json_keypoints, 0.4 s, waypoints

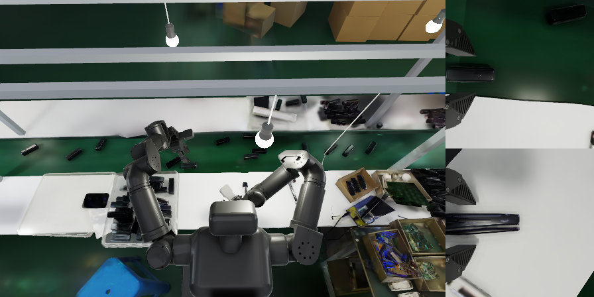R 268 -33 35, 20 17 -97, 65 -76 0, 59. L 563 219 119, 2 -28 -96, -100 -9 0, 53. Camera -140 30 1341, 52 -1 -85, -2 -100 0
{"right": {"points": [244.9, -53.1, 150.6, 242.8, -2.7, 34.8, 294.0, -62.7, 34.7]}, "left": {"points": [560.4, 251.5, 234.7, 527.0, 215.1, 119.4, 599.7, 221.9, 119.3]}}

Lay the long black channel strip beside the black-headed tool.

{"right": {"points": [242.8, -52.8, 134.7, 241.0, -2.9, 18.7, 291.9, -62.4, 18.8]}, "left": {"points": [560.2, 252.1, 234.8, 525.6, 215.5, 119.7, 599.8, 222.2, 119.4]}}
